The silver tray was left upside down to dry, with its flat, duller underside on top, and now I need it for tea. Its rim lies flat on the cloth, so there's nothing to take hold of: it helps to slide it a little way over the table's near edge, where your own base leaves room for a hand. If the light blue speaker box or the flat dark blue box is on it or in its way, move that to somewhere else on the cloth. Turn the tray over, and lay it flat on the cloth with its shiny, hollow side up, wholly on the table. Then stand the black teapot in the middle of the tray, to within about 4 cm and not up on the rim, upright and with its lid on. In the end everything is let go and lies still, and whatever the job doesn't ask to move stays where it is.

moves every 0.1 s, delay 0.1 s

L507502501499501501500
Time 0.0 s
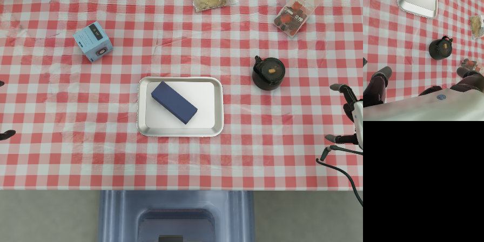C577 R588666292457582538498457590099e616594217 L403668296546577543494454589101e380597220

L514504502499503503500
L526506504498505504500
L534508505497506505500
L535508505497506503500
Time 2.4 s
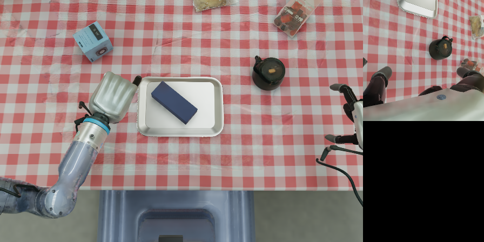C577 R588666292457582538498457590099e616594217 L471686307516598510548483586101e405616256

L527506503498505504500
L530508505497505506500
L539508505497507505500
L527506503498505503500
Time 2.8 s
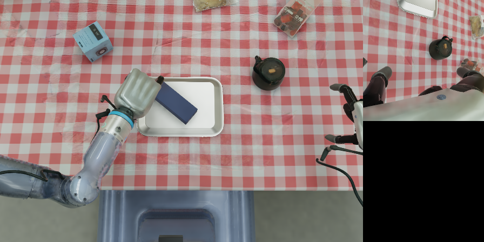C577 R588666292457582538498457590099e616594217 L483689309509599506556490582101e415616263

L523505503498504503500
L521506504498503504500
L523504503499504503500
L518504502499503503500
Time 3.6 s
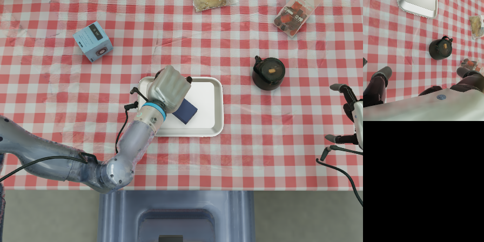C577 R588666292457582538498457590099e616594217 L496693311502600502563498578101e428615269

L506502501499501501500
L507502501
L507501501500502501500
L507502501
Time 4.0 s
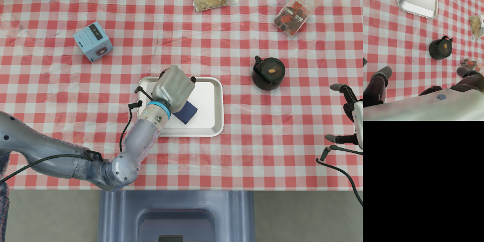C577 R588666292457582538498457590099e616594217 L498693311501600501564499577101e430615270

L505501501
L503501500
hold
hold
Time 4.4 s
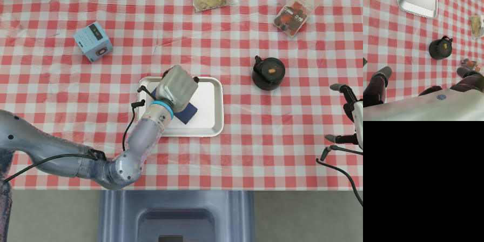C577 R588666292457582538498457590099e616594217 L500694311500600501564499577101e431615270

hold
hold
L499504500499500500477
L498508500499500500477
L497517500500500500493
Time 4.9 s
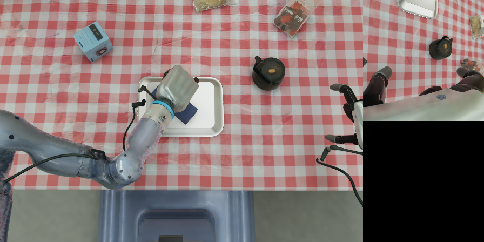C577 R588666292457582538498457590099e616594217 L500694312500600500564499576084e432616270

L496525499
L497527498
L498525499
L500517499
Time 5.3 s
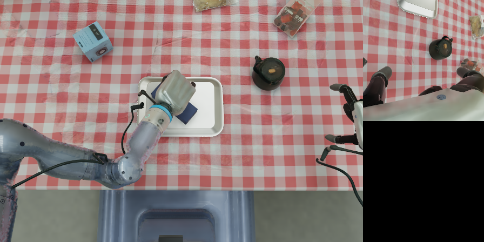C577 R588666292457582538498457590099e616594217 L499705312501600501564499576079e432621267

L499511499
L500505499
L499503499
L500501500500500500460
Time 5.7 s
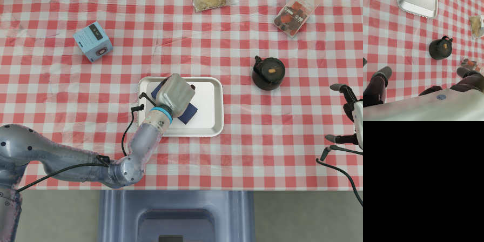C577 R588666292457582538498457590099e616594217 L499707311500600501565499576079e433623266

L499500500500500501460
L500500500500500500460
L500500500500500500462
L500500500500500500462
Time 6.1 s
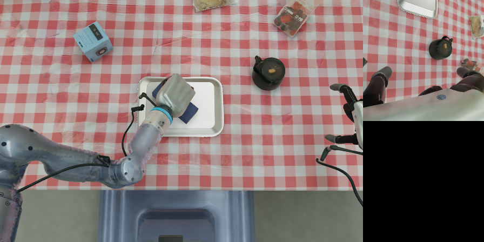C577 R588666292457582538498457590099e616594217 L499707311500600500564500576043e433623266

L500500500500500500462
L500496500
L500492500
L500485501
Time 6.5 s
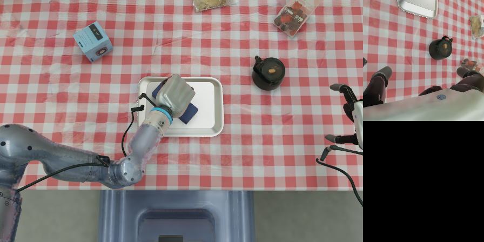C577 R588666292457582538498457590099e616594217 L498706311500600500565500576043e433622266

L500480501
L500483502
L500487502
L500493501
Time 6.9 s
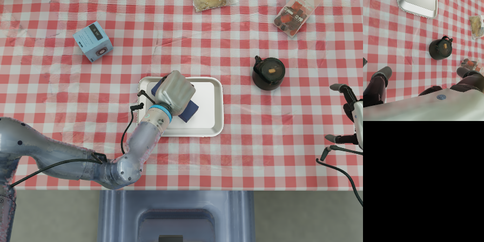C577 R588666292457582538498457590099e616594217 L498700311500600500565500576043e432619268

L501497501
hold
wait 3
L495499497
L489500494
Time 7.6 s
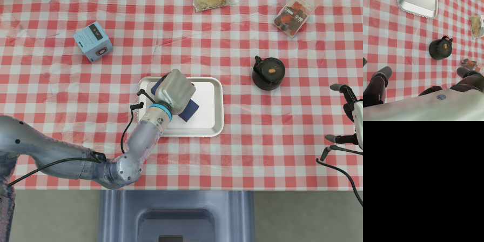C577 R588666292457582538498457590099e616594217 L498699311500600500565499576043e430619268

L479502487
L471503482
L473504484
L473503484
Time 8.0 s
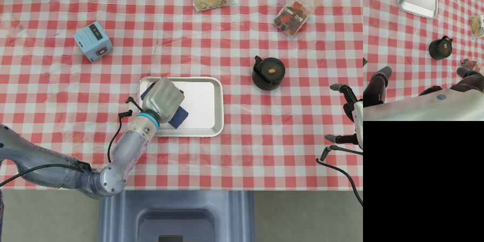C577 R588666292457582538498457590099e616594217 L490700306500600500565499576045e424619266

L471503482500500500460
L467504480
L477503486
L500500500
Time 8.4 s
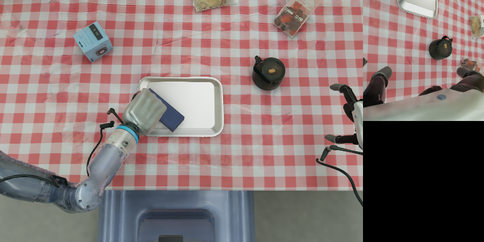C577 R588666292457582538498457590099e616594217 L479701299500600501565499576000e416619262

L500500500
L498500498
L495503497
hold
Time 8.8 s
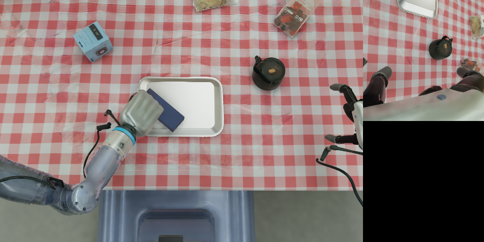C577 R588666292457582538498457590099e616594217 L478701299500600501564499576000e415618262

hold
L505498502500500500540
L510495506500500500540
L515492509500501500540
L515492509500501500540
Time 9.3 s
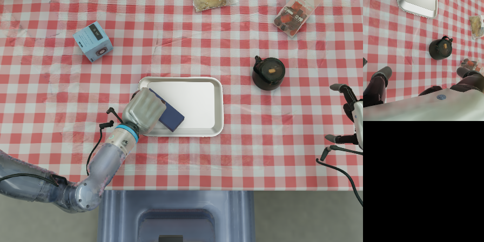C577 R588666292457582538498457590099e616594217 L481700301500600501565500576042e417618263

L513493508500500500540
L510494507499500500536
L509495505499500500522
L506497504500500500509
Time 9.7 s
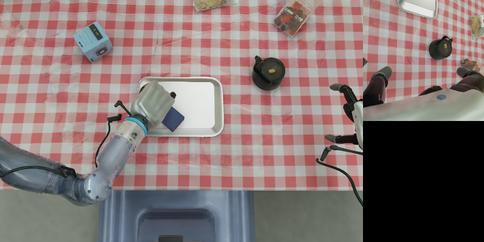C577 R588666292457582538498457590099e616594217 L486697304500600500565500576091e420616266

L504498503
L504498503
L505497503
L506498503
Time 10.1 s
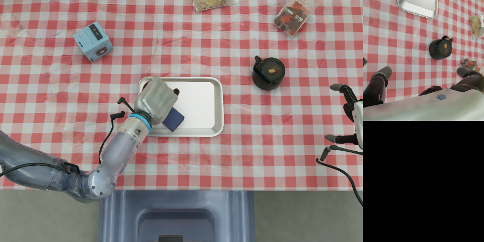C577 R588666292457582538498457590099e616594217 L487696305500600500565500576092e421615267

L505498503
L503499501
hold
hold
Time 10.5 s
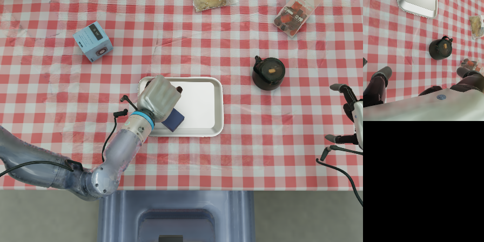C577 R588666292457582538498457590099e616594217 L489695306500600500565500576092e423615268

hold
L500504500500501500482
L500508500500501500482
L499516499500500500493
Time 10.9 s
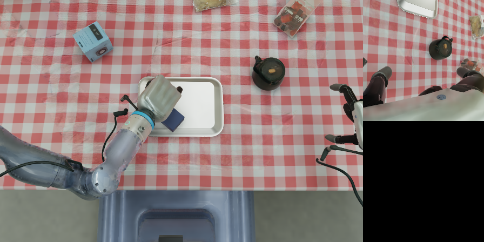C577 R588666292457582538498457590099e616594217 L489696306500600501565499576080e423616267

L500522499
L500525498
L500523498
L499517498
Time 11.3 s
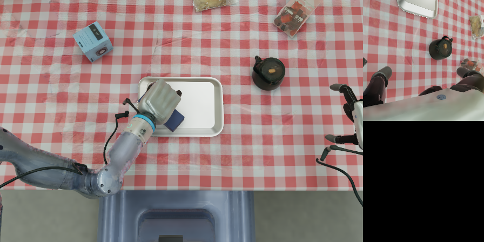C577 R588666292457582538498457590099e616594217 L489704306501600501565499576080e424620265

L500510499
L500505499
L500502499
L500501499499500500460
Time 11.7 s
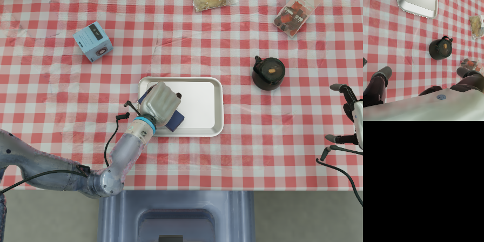C577 R588666292457582538498457590099e616594217 L489707306500600501565499576080e425622264

L500501499500500500460
L500500500500500500460
L500500500500500500462
L499500500500500500462
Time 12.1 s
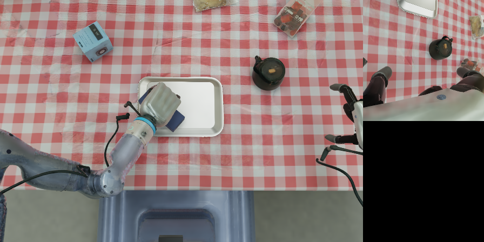C577 R588666292457582538498457590099e616594217 L489708305500600500565500576043e425623264

L500500500500500500462
L500496500
L500492500
L500485501
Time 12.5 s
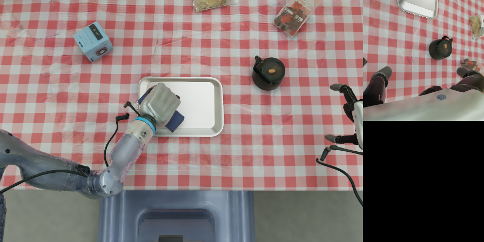C577 R588666292457582538498457590099e616594217 L489707305500600500565500576043e425622264

L500481501
L501483501
L500487501
L500493501
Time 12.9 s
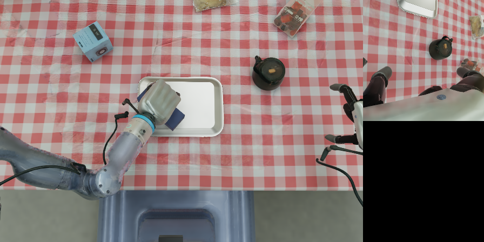C577 R588666292457582538498457590099e616594217 L489700305500600500565500576043e424618266

L500497501
hold
hold
L494500498
L487501495
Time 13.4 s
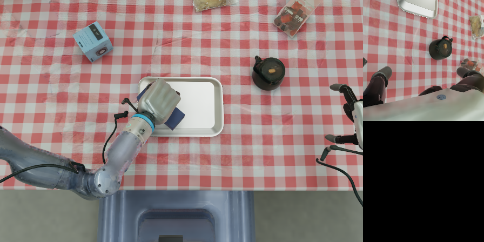C577 R588666292457582538498457590099e616594217 L489700305500600500565500576043e422617266

L476503489
L469503486
L468504486
L468504486
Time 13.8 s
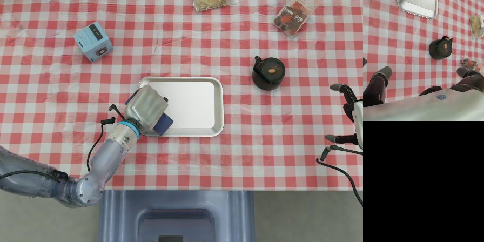C577 R588666292457582538498457590099e616594217 L478701300500600500565500576043e414616262

L467504485
L465504484
L476502489
L476503489
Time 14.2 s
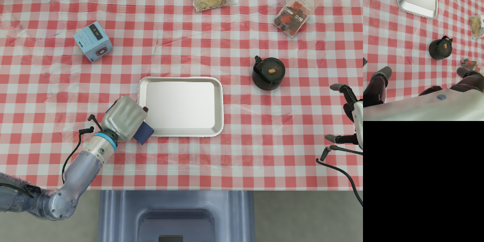C577 R588666292457582538498457590099e616594217 L466702294500600500565500576043e405615257

L472503487
L465505484
L475503490
L480506492
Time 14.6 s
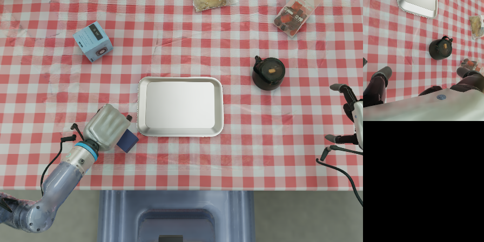C577 R588666292457582538498457590099e616594217 L455704289500600500565500576043e399613252

L483508492
L482509492
L485507494
L491504496
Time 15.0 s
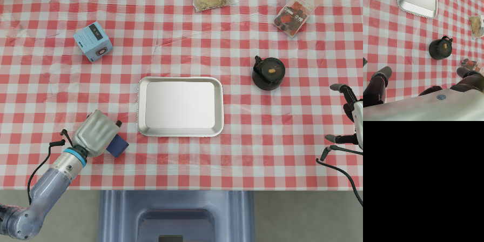C577 R588666292457582538498457590099e616594217 L449706286501600500565499576043e396613249

L495506498
L498508499
L498509498
L499507498
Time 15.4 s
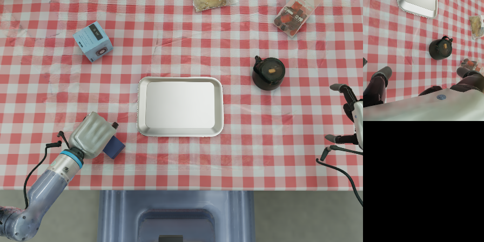C577 R588666292457582538498457590099e616594217 L448708286500600500565500576043e396614248

L499507498
L500505499
L500505499
L500505499
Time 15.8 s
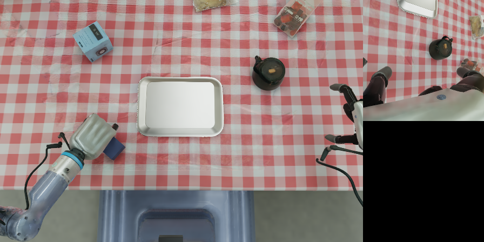C577 R588666292457582538498457590099e616594217 L447711286500600500565500576043e396615247

L500504499
L501502499
L501500499500500500540
L500500499500500500540
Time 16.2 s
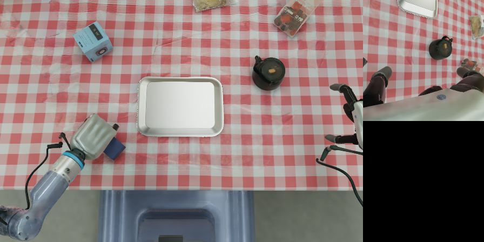C577 R588666292457582538498457590099e616594217 L447712286500600500565500576045e396616247

L500500499500500500527
L500501499500500500506
hold
hold
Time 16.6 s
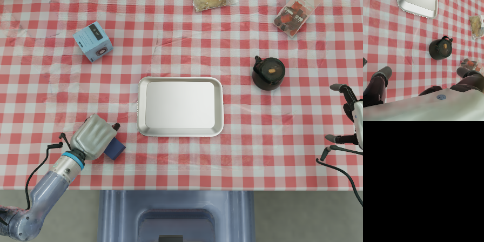C577 R588666292457582538498457590099e616594217 L447712286500600500565500576070e396616247

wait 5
R495502502499498499500 L500495500
R489504505499496497500 L500491500
R479509510498492495500 L498482501
R471512513497490493500 L497476502
R474510510497491494500 L497479503
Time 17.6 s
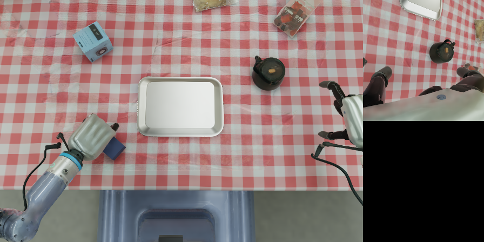C577 R583668295460585533489459591099e615594220 L447707285500600500565500576070e395613247

R474510510497491495500 L492478504501498499500
R472512513497490493500 L486473505502496499500
R468512514497490494500 L483471506503496499500
R469512514497490494500 L479474507504495498500
